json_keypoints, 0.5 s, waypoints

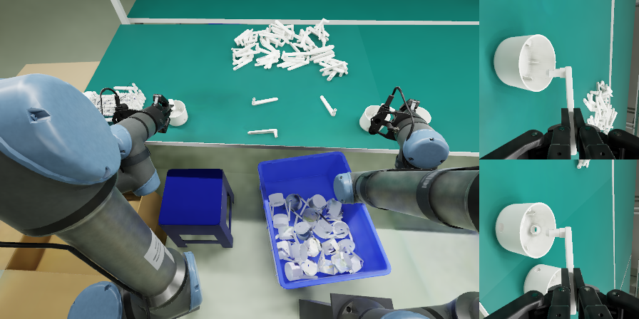R 605 -444 164, 80 -28 -53, 51 -17 85, 6. L 595 311 162, 85 -7 -53, 53 -5 85, 6. Camera 73 2 765, 48 7 -87, 8 -100 -4
{"right": {"points": [509.3, -410.7, 227.9, 598.7, -441.8, 153.1, 611.7, -446.1, 174.8]}, "left": {"points": [493.3, 320.4, 226.0, 601.6, 310.9, 173.5, 587.9, 312.1, 151.5]}}

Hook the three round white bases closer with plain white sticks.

{"right": {"points": [517.1, -371.0, 191.1, 613.2, -389.5, 120.8, 619.5, -401.5, 135.4]}, "left": {"points": [503.8, 269.6, 187.0, 610.5, 253.6, 133.5, 603.0, 265.5, 118.8]}}
